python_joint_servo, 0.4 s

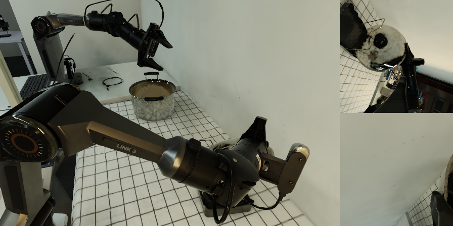R joints -23 110 -79 83 54 -18, 508 -330 224, 77 53 -35, -29 -20 -94, 6. L joints -27 91 -83 -58 33 -36, 380 -15 351, 51 -79 -35, 34 -18 92, 69. Camera 200 -592 534, 28 79 -54, 94 -33 0
right.servo_j([-0.393, 1.921, -1.385, 1.455, 0.940, -0.316])
right.gripper.move(0.006)
left.servo_j([-0.467, 1.585, -1.455, -1.005, 0.576, -0.636])
left.gripper.move(0.069)

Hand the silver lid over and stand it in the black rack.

right.servo_j([-0.396, 1.929, -1.347, 1.486, 0.951, -0.363])
right.gripper.move(0.000)
left.gripper.move(0.070)
